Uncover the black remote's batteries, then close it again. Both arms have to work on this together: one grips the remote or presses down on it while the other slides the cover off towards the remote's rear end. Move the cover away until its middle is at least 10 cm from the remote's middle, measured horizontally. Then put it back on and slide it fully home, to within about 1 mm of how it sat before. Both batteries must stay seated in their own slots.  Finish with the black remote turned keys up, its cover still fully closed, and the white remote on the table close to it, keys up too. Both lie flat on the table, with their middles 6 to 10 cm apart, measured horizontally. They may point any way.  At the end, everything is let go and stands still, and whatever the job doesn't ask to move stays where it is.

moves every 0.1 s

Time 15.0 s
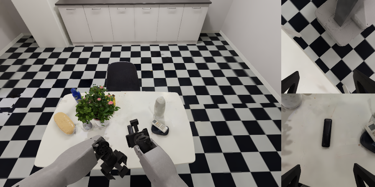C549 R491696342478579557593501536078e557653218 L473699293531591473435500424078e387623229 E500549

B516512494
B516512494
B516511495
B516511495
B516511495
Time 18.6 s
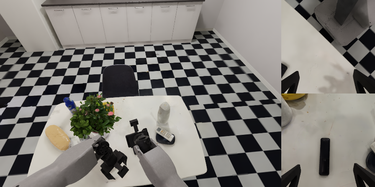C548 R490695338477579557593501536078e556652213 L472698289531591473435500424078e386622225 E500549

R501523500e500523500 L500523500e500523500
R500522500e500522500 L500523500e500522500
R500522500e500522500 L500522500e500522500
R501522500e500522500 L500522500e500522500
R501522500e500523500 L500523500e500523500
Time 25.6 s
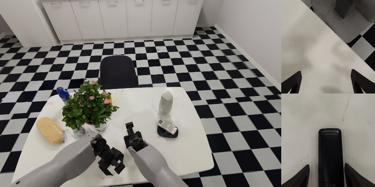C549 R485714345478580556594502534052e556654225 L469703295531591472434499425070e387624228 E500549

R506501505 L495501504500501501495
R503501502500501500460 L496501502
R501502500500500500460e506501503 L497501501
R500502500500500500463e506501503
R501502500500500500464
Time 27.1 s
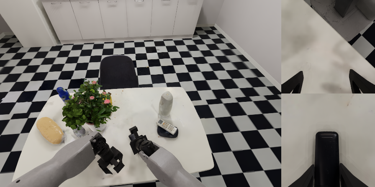C549 R492713335465580549584503554037e579653227 L468703296530591472433499426066e387624229 E500549

R528497492502482498490
R525498490502483499490
R522500490502485499490
R520502491502488499490e540487513
R515505493501493499490
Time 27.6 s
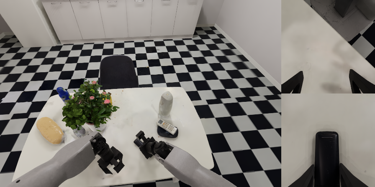C549 R502714329455580539567501574037e601648232 L468703296530591472433499426066e387624229 E500549

R512505496501497500490
R507504499
R503505497
R501503498500500500520
R500502499500500500520
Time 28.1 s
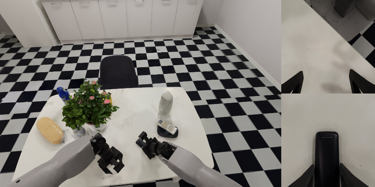C549 R504714329454579540566501575045e604646233 L468703296530591472433499426066e387624229 E500549

R499502499500499500518
R499502499
hold
hold
hold
R504498496502500502500
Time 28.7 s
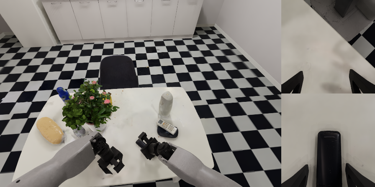C549 R504714328453579540565501576055e606646232 L468703296530591472433499426066e388624229 E500549

R508495493504500504500
R517492485506500507500 L505501505
R524493478507500509500 L509502510
R526497476505500506500 L519503521
R524503478502500502500 L527503528
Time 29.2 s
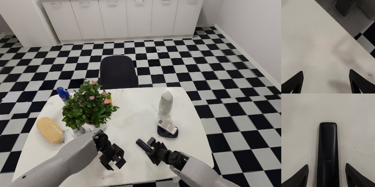C549 R513710321445569547565501576055e616643222 L471704301529591472433498425066e391627233 E500549

R515502485 L525502523
R506499492 L525501524
R504498498 L524504525
R503499499 L522505525
R502501499 L528502527
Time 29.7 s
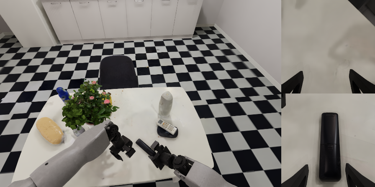C549 R516710318444568547565501576055e620641219 L481705313530591472434498425066e403632243 E500549

L528502528
L525503526
L524502524
L521503521
L518503518e516501519
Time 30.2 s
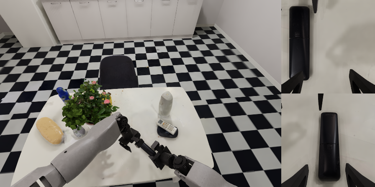C549 R516710318444568547565501576055e620641219 L491706324530591472434498425066e414635253 E500549

L516502515e512499517
L511500512
L509501510
L509501508
L509502507
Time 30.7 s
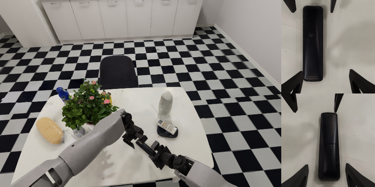C549 R516710318444568547565501576055e620641219 L495707329529591472433498425066e419635258 E500549

L509501507
L508501506
L507501506
L506502504e501498506
L504502502e499498505
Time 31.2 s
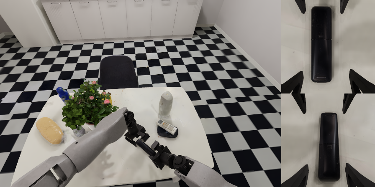C549 R516710318444568547565501576055e620641219 L498707331529591472433498426066e421634260 E500549

L502500503
L501501502
hold
hold
hold
L502505501500499499495
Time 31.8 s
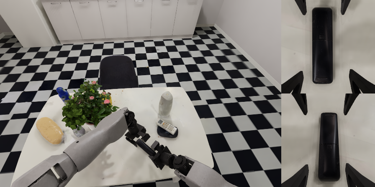C549 R516710318444568547565501576055e620641219 L499707332529591472433499426065e422634261 E500549

L504509502500500499495
L504513502500500500495
L506513501
L506512501
L505511500
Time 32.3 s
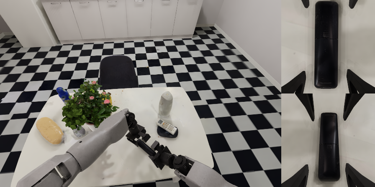C549 R516710318444568547565501576055e620641219 L500712333530591472434499425059e424635262 E500549

L503507500
L502506500
L502507500
L501509500
L502507499
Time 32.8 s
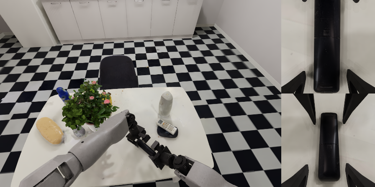C549 R516710318444568547565501576055e620641219 L500715333530591472434499425059e425635262 E500549

L502505499500500500493
L502504499500500500493
L502503499500501500495
L502502499
L502502499
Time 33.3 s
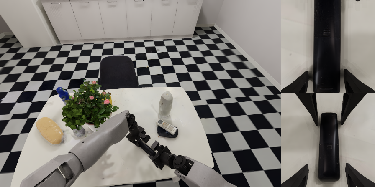C549 R516710318444568547565501576055e620641219 L500716333530591472434499425051e426635262 E500549

L502502499
L502502499
L501502499500500500460
L501502499500500500460
L500502499500500500463
L500501500500500500463
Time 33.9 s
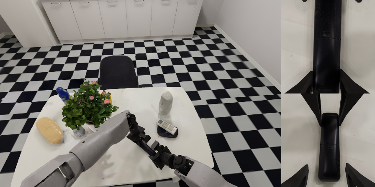C549 R516710318444568547565501576055e620641219 L500716333530591472434499425038e426635262 E500549

L500501500500500500463
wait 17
R500502501
R500504502500501501500
R500507503
R500509504
R499508503
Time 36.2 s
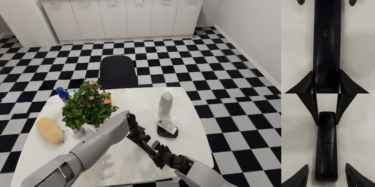C549 R517711319444568548566501575055e620642219 L500716333530591472434499425038e426635262 E500549

R498507503500501500495
R498508502500501500495
R498508500
R499506500
R499504500500500500495
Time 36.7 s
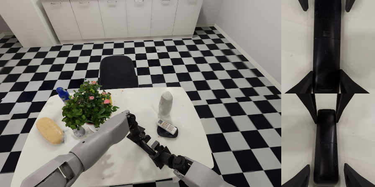C549 R516714319444568548567501575050e618642219 L500716333530591472434499425038e426635262 E500549

R499503499500500500495
R499502499500500500494
R499502499500500500494
R499502500500500500494
R499502500500500500494
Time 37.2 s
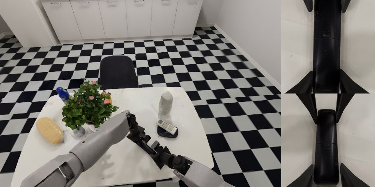C549 R516714319444568548567502575038e618643219 L500716333530591472434499425038e426635262 E500549

R499502500500500500494
R500502500500500499494
R500502500500500499494
R500501500500500500495
R500501500500500500507
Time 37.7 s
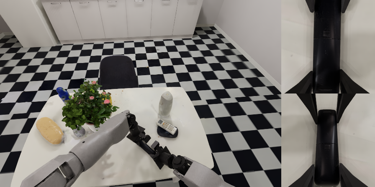C549 R516714319444568548567501575036e618643219 L500716333530591472434499425038e426635262 E500549

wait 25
R502502498 L499502500
R504502497 L498502501
R509503493 L497501502
R513503490 L496501504
R519503485 L495502504
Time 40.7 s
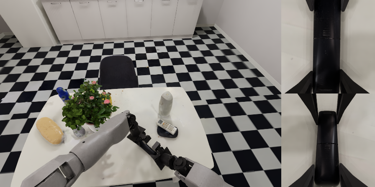C549 R517713318444566550567501575036e620642218 L502716332531590471433500426038e426635262 E500549

R522504482 L493502506
R524503481 L492503506
R520500483 L493503504
R516498486 L495502503
R512498491 L495502503
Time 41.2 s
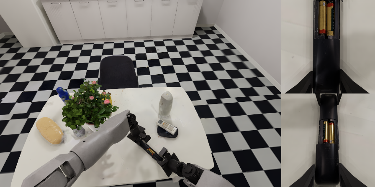C549 R526713310445568548566501575035e628637212 L501716333531591471433500426038e427635263 E500549

R510498493 L495503502
R508498494 L495502502
R507499494 L496502501
R508500494 L497502501
R508499495 L498502500
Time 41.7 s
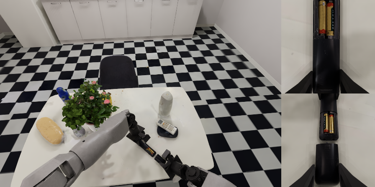C549 R529712307445568548566501575035e631635210 L500716334531591472433500426037e427635263 E500549

R507499496 L499502500
R506500497
R504500498
R503500499
R502500500
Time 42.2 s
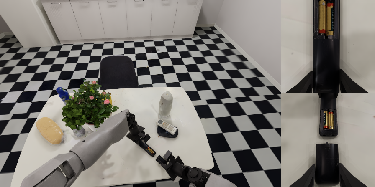C549 R530711306445568548566501575035e632634209 L500716334531591472433499426037e426635263 E500549

hold
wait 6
R497502503
R494502505
R486504511
R480505515
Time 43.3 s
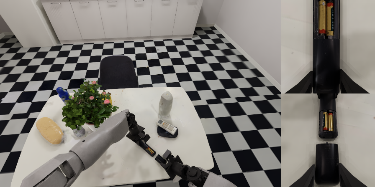C549 R528712308445568548567501574035e631635210 L500716334530591472433500426038e426635263 E500549

R484503513
R486502511
R488505510
R489506510
R490503506
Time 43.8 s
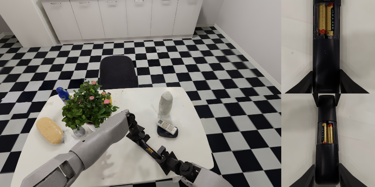C549 R523713313445568549567501574035e625639214 L500716334530591472433500426038e426635263 E500549

R492502506
R493503506
R493505506
R494503503
R494503503
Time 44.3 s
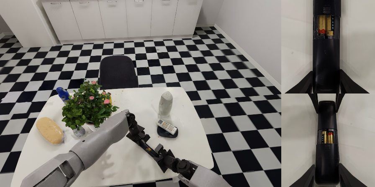C549 R520713315445567549567501574035e622641216 L500716334530591472433500426038e426635263 E500549

R494504504
R494504504
R495504503
R496504501
R497504500
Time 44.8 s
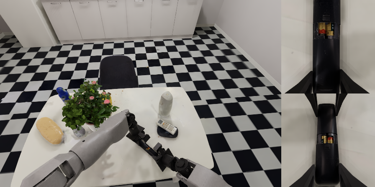C549 R519713317445567550567501574035e621641217 L500716334530591472433499426038e426635263 E500549

R498504499
R499504499
R499504499
R499504499
R499504498
R500503499
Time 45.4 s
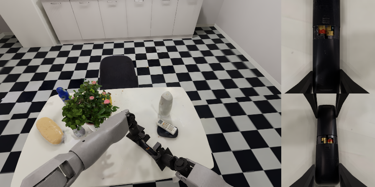C549 R518713318445567549567501574035e620642218 L500716334530591472433499426038e426635263 E500549

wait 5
R497501503
R494502506
R491502508
R490502508
R493501505500498500500
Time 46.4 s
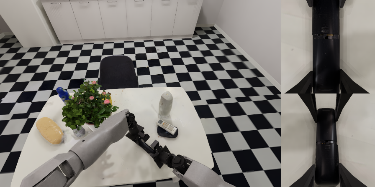C549 R515713321445567549567501575035e617643220 L498716335530591473433499426038e426635263 E500549

R496501502500496500500 L503500499
R498501501500501500500 L504500499
R499500502500507500500 L504500499
R499501500500504501500 L503500498
R496501498500498501500 L504501498
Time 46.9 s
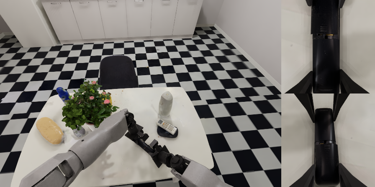C549 R514713322446567551569500573035e616644220 L498716336530592473434499425038e426635263 E500549

R497501501 L506501496
R495502500 L508501494
R495501503 L508501493
R494500503 L509501493
R493501503 L509501493
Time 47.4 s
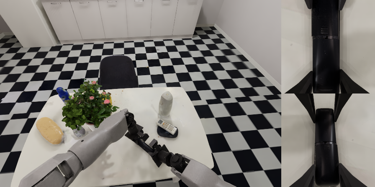C549 R514713322445568549567500574035e616644221 L497715336529592474434499425038e426635263 E500549

R493501503 L509502493
R494501502 L510501493
R495501500 L511501492
R498502498 L509501494
R500502496 L508501495
R502502494 L506501497
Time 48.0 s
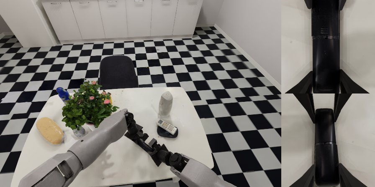C549 R513713323445568549567500574035e615644221 L497716336529592474435499424038e425635263 E500549

R503502495 L505501498
R502501497 L505500498
R501500498 L506500498
L506501498
L505501498
L506500498
L505500498
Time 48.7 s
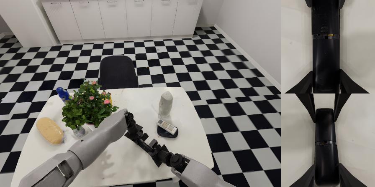C549 R514713322445567549567500574035e616644221 L497716336529592473434499425038e426635263 E500549

L504501499
L503501499
L503501499
L502501499
L502501499
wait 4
R500501498
R501502495
R500503495500498500500
R498503495500495500500
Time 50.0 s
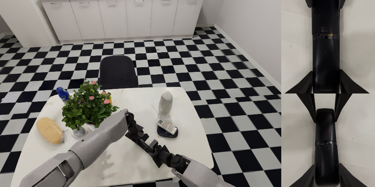C549 R514713321445567549566500575035e616643220 L498716335529591472434499425038e426635263 E500549

R497502497500500500500
R498502499499507500500
R496502498499504501500 L499501501
R494502497499498501500 L499501500
R495502499499496500500 L502501498
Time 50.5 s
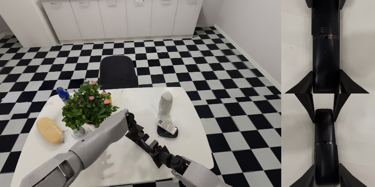C549 R515713321446567551568500573035e616644219 L498716335529591472433499425038e426635263 E500549

R494503499 L504501496
R493502500 L505501496
R492502501 L505502496
R491502502 L505502496
R490502502 L505502496
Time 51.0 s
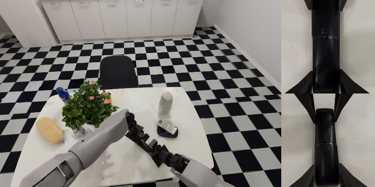C549 R514713322446568550568500574035e616644221 L498716335528592473434499425038e426635263 E500549

R491503500 L506502495
R493503499 L507502494
R495503497 L505502495
R498503495 L504501497
R499503493 L502502499
R501503493 L501502500
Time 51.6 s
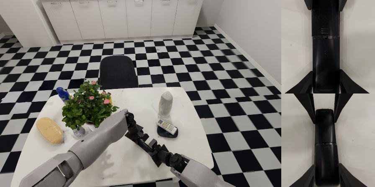C549 R514713322446568550567500574035e616644221 L497716335529592473434499425038e426635263 E500549

R501502495
R500503496
R499503497
R499502498
R499502497
R499502497
R499502498
R499502498
R499502498
R499502498
R499502498
R500502498
R500502499
R499502499
R499502499
R500502499
hold
R500502499
R500502499
hold
R500502499
R500502499
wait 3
R500502497
R501502495
R500502495500498500500
